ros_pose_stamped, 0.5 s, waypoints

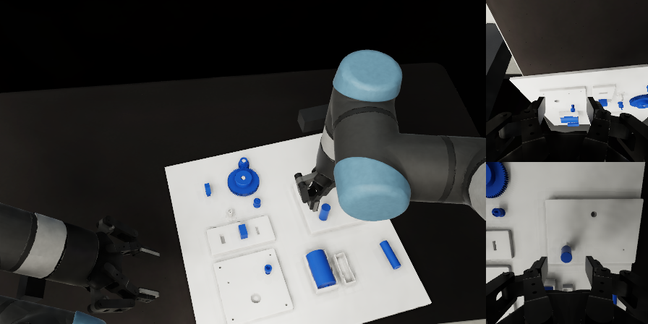R 532 -164 87, -1 1 -100, 24 -97 -1, 46. L 402 130 98, 5 -67 -74, 100 7 0, 51. Camera 153 -10 755, 57 -1 -82, -2 -100 0
right_pose: {position: {x: 0.5320, y: -0.1641, z: 0.0872}, orientation: {x: -0.993, y: -0.120, z: 0.004, w: 0.004}}
right_gripper: {position: 0.0462}
left_pose: {position: {x: 0.4016, y: 0.1297, z: 0.0983}, orientation: {x: 0.637, y: 0.683, z: -0.245, w: 0.262}}
left_gripper: {position: 0.0515}

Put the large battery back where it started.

right_pose: {position: {x: 0.4280, y: -0.1466, z: 0.0627}, orientation: {x: -0.993, y: -0.120, z: 0.000, w: -0.001}}
right_gripper: {position: 0.0461}
left_pose: {position: {x: 0.4018, y: 0.1296, z: 0.0983}, orientation: {x: 0.637, y: 0.683, z: -0.245, w: 0.263}}
left_gripper: {position: 0.0516}
